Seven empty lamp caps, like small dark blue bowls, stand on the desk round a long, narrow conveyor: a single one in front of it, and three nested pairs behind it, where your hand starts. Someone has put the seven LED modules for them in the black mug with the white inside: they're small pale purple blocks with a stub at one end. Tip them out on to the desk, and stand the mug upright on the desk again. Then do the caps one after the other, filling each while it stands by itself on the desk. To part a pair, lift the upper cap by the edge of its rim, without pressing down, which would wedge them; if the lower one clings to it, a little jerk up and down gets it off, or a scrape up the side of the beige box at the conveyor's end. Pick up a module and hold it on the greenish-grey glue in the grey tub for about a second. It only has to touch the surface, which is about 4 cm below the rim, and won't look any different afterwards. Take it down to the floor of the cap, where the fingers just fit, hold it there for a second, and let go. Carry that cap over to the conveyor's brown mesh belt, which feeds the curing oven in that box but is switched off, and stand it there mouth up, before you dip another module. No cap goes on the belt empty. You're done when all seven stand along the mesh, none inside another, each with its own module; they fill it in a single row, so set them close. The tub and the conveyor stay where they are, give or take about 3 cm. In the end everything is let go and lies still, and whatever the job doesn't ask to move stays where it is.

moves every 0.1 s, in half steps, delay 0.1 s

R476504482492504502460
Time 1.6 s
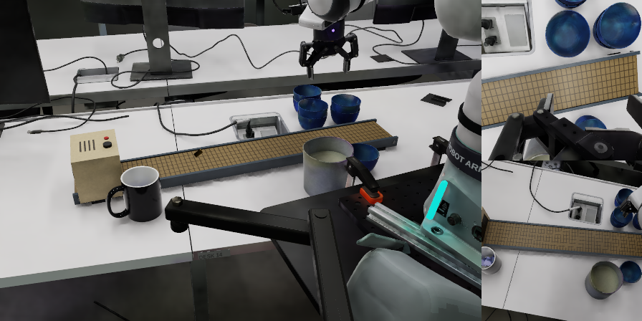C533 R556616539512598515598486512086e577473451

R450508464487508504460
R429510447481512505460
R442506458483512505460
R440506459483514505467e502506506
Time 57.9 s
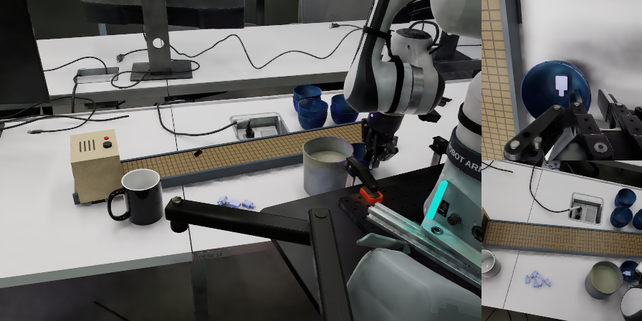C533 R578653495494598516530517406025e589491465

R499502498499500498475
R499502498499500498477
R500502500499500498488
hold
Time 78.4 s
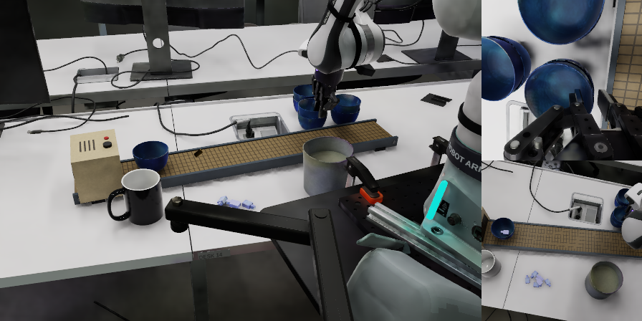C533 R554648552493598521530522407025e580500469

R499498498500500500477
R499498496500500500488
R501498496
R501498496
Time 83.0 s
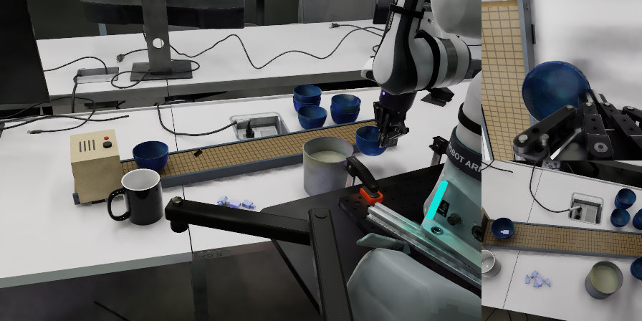C533 R584643498495599515528515405004e590480458

R509542495504496501496
R506540500506496500496
R505536509506496500496
R504534513506496500496
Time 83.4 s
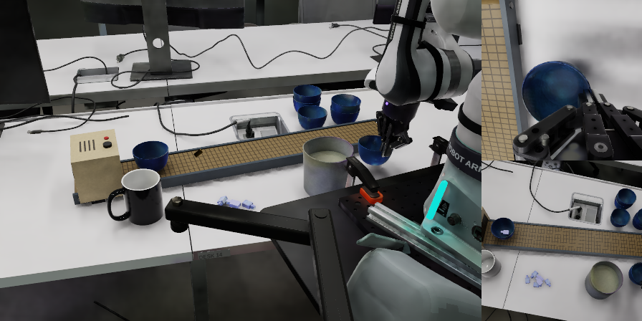C533 R586647494495599514528515405004e590484461

R503534518506496500496
R504532520506496498496
R504534522506496498496
R504528522506496498496
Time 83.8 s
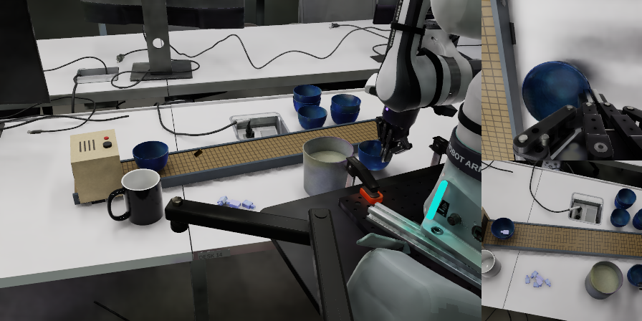C533 R586650494494599513529514405004e591486462

R504524522508496500496
R504518522508496500496
R504516520508498498496
R504514520506498498496
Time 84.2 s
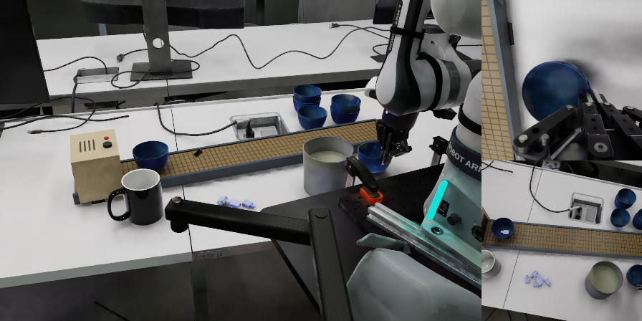C533 R586652494494599514529515405004e590488463

R502512520506498498496
R501512516
R501510510
R499506504
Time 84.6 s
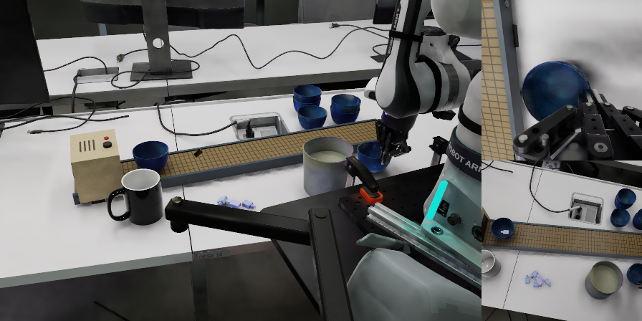C533 R586653496495599516530517406004e589490464

hold
hold
hold
hold
R500500500500500500526
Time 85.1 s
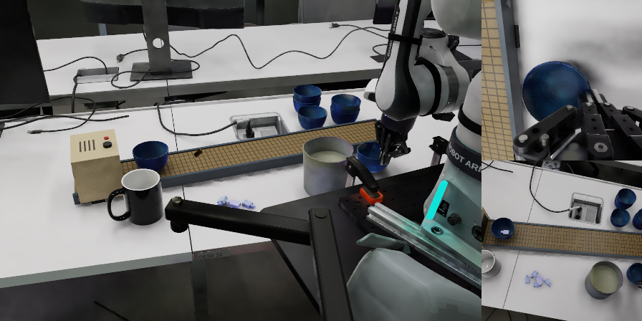C533 R586654496495599516530517406004e589491465

R500500500500500500526
R500500500500500500525
R499498498500500500514
R499498498500500500505
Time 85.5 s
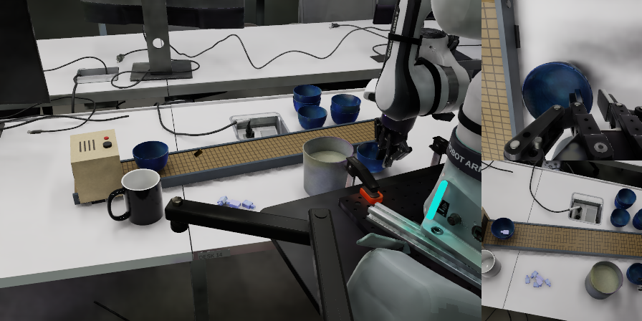C533 R586654496495598517530517406027e589491465

hold
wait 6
R500466494498504501500
R499434490498506501500
R492412486498512501500
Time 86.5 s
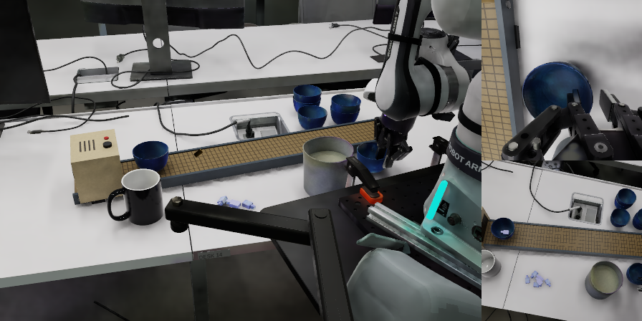C533 R586653497495598517530517406029e589490464

R482400482494516502500
R463400471492520500500
R447402465492522500500
R430414458492524500500
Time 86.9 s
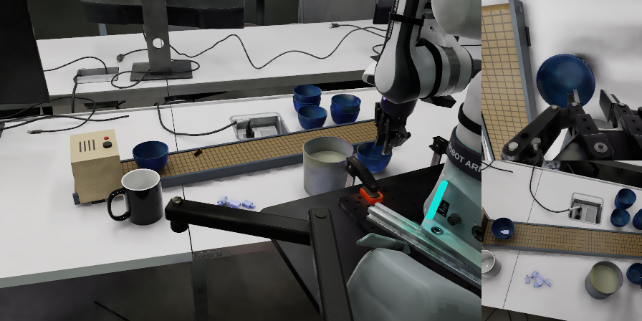C533 R584643497495598517522518404029e587480458

R418426453490526501500
R422440453489524499500
R422450453489526499500
R420458454491526498500
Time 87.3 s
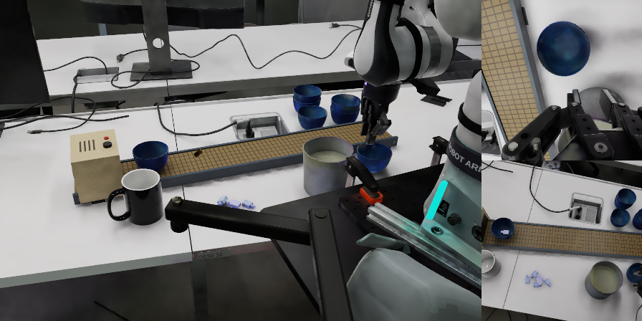C533 R573635493496599515512516402029e580472451

R416462453492526500500
R439470461494520500500
R439474461492520500500
R439478461492522500500
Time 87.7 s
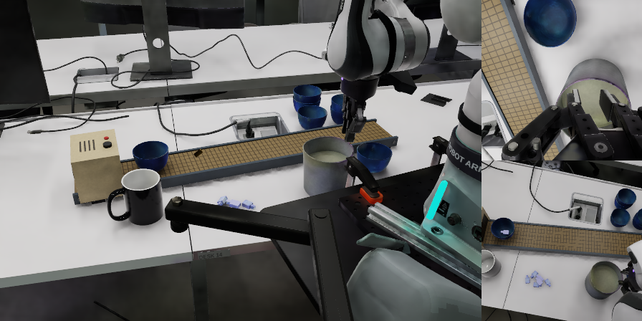C533 R559631488498599513499513401029e569468444

R428480458492526500500
R440482465492520500500
R434486465492520500500
R430488466492522500500
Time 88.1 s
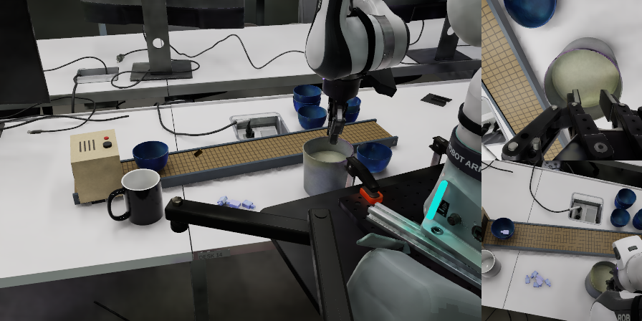C533 R549630484499599511489511401029e562466440

R422492468492526500500
R437492476494520500500
R433498475494520500500
R431502476492522500500
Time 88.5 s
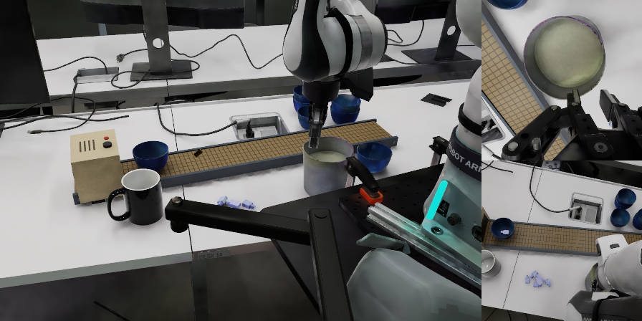C533 R538629479499600510479509403029e555466435

R421508472492526500500
R438510480492520500500
R436518479492520500500
R435528477491522498500
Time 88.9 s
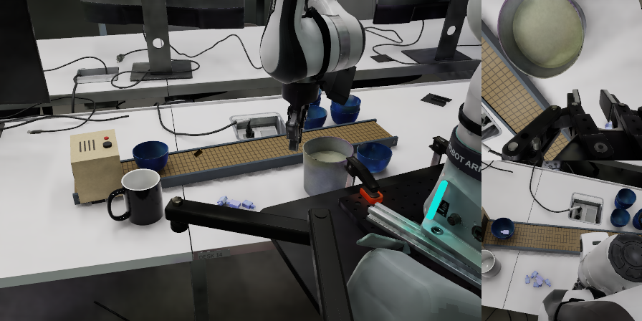C533 R528629476499600508470508405029e550466431

R426534475491526498500
R440532480491520498500
R436540479491520498500
R436546479491522498500
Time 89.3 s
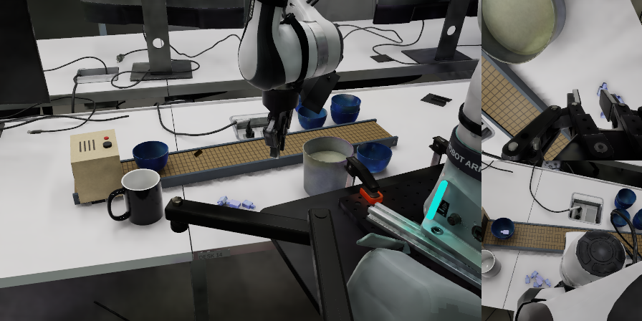C533 R517632472500600506459505409029e543469428

R436548481491522498500
R441554481492522500500
R449556483492520500500
R461554486492518500500
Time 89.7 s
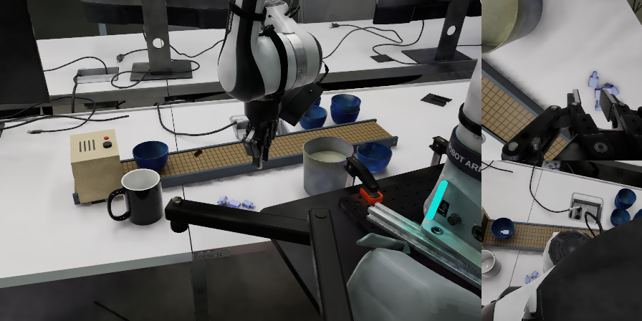C533 R508637469500600504450504413029e536474427

R470546488492514500500
R476540490492512500500
R481536491492510500500
R485532490492510500500
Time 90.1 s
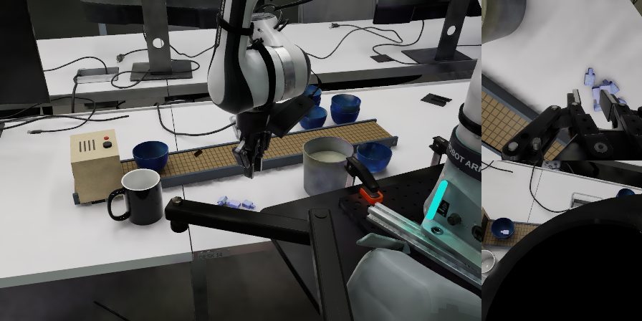C533 R505643468500600503445503416029e532479429

R487530489494508500500
R488530487492508500500
R488530487494508500500
R488526489494508502500
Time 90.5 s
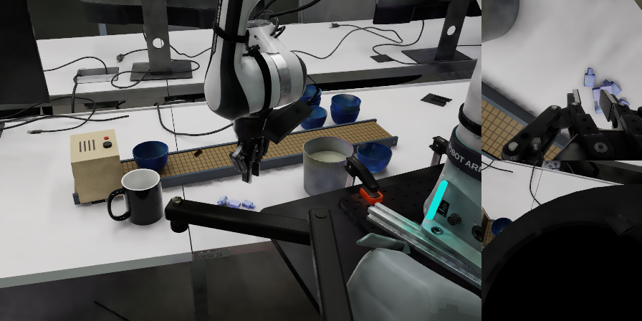C533 R504646468501600503443503418029e530482430

R488520489494506502500
R489516491494504502500
R492510492494504502500
R492508494494504502500
